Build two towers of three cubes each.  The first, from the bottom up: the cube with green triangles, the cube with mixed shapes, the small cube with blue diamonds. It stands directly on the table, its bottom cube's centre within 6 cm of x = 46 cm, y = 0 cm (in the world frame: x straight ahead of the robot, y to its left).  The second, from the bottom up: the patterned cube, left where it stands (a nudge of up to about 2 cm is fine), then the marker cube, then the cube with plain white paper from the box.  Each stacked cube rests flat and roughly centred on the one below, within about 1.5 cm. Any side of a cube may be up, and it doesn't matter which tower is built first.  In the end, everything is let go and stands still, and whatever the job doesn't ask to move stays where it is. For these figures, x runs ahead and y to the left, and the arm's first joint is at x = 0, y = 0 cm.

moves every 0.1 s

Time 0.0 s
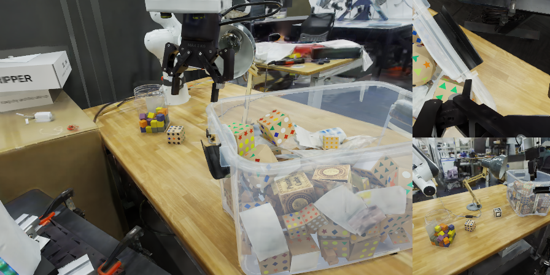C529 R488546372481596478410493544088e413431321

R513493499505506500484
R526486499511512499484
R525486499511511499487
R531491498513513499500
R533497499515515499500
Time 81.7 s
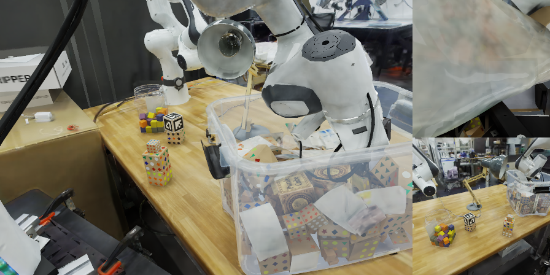C529 R588589367553582522569443544049e468471339

R500497503
R500497503
R499497503
R499498503
R499498503
R499498503
R499498503
R499499502
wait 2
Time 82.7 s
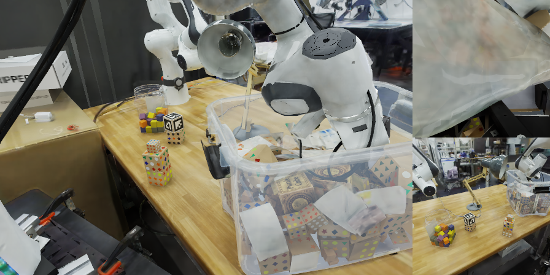C529 R588588367552582523569443544049e467471339

hold
hold
R500490496
R499479492
R498469489
R497462487
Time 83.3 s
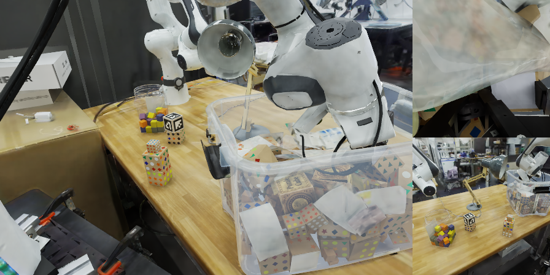C529 R588583366552582523569443545049e465467339

R489453488
R481448490
R467444496
R456442500501502503490
R442448507502502506490
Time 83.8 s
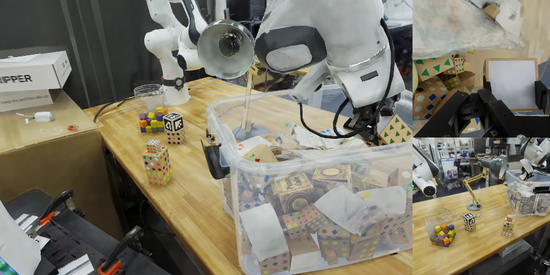C529 R583562364553581524568442545049e453454338

R433454512503503508490
R434464513503503509490
R438472513502503508490
R444476512502503507490
R460484507501503505490
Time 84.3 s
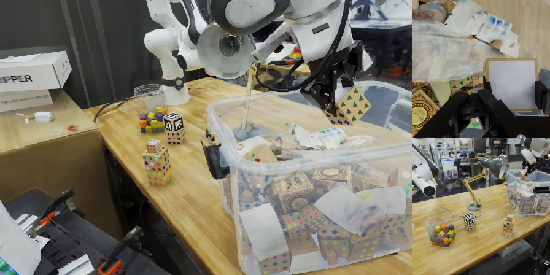C529 R562549370546585526574447542049e435440334

R464484508501502505490
R464481508501502505490
R462477511502502505490
R470480510502502503490
R468478511502502503490
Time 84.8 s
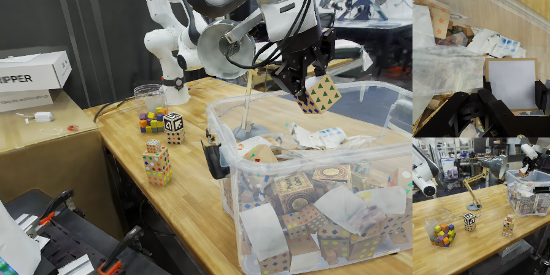C529 R550543373541587527578452540049e425435328

R466477511502502504490
R463474513502503504490
R472477510502502503490
R470476511502502502490
R468476512502502503490
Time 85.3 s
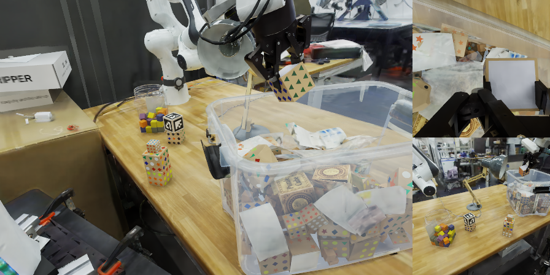C529 R537537377535589528581456538049e417432319

R463474515502503503490
R472478513502503502490
R470479513502503502490
R468482513501503502490
R464482515501503503490
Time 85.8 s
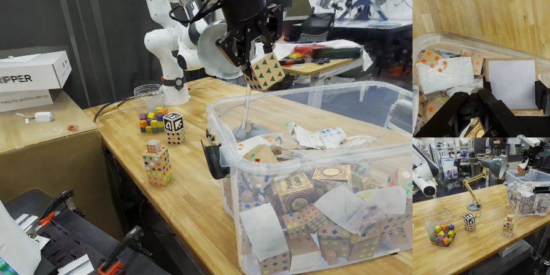C529 R523532383530591530584460536049e408431312

R474484511501503501490
R473486511501503501490
R471489512501503502490
R465491515501503503490
R475492512500503502490
